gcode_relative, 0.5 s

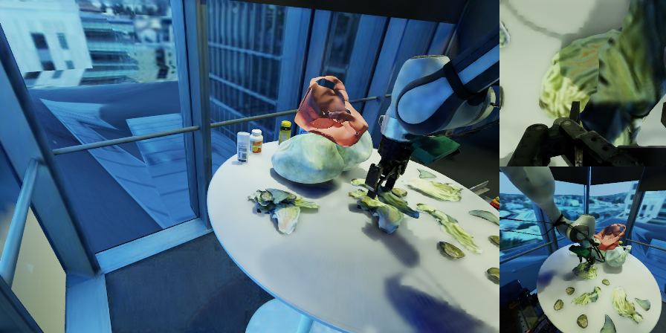R 583 -57 74, -1 -1 -100, -2 100 -1, 80. Camera 312 557 444, 73 -48 -48, -53 -85 5

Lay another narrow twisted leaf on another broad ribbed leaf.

G91 G1 X7.2 Y-27.4 Z-20.2 A0.0 B0.0 C0.0 S79.6
